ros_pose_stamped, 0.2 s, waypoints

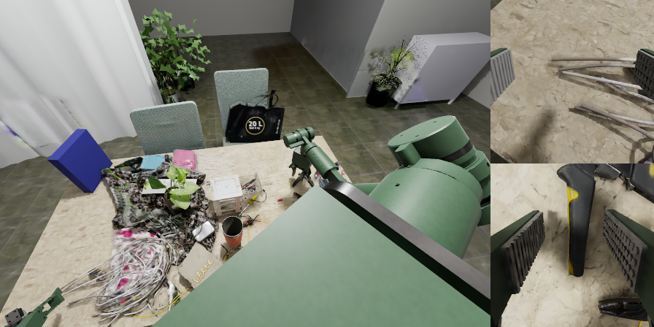R 430 -702 45, 3 -14 -99, -98 -21 0, 47. L 608 417 126, 73 0 -69, 0 -100 0, 85. Base. Head -40 49. Camera 102 -41 920, 51 -43 -75, -64 -76 0
right_pose: {position: {x: 0.4303, y: -0.7023, z: 0.0446}, orientation: {x: 0.776, y: -0.627, z: 0.056, w: 0.044}}
right_gripper: {position: 0.0471}
left_pose: {position: {x: 0.6082, y: 0.4170, z: 0.1258}, orientation: {x: -0.918, y: 0.000, z: -0.396, w: 0.001}}
left_gripper: {position: 0.0852}
base: {forward: 0.0000, left: 0.0000, turn_left: 0.000}
head: {pan: -0.697, tilt: 0.850}

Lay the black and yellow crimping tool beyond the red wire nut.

right_pose: {position: {x: 0.4282, y: -0.7095, z: 0.0404}, orientation: {x: 0.776, y: -0.627, z: 0.056, w: 0.044}}
right_gripper: {position: 0.0468}
base: {forward: -0.0001, left: 0.0000, turn_left: 0.000}
head: {pan: -0.696, tilt: 0.849}
